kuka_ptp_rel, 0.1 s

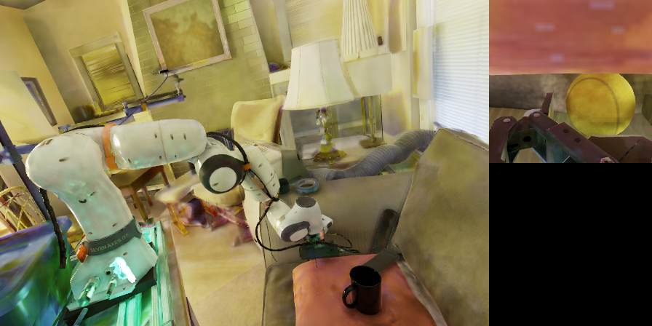R joints -4 98 10 -64 0 170 -64, 621 63 8, 13 15 -98, -84 54 -3, 88. Camera 190 -641 801, 28 90 -33, 90 -37 -24

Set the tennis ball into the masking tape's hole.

PTP_REL {A1 0.08, A2 0.27, A3 -0.08, A4 0.45, A5 0.01, A6 -0.15, A7 0.01}
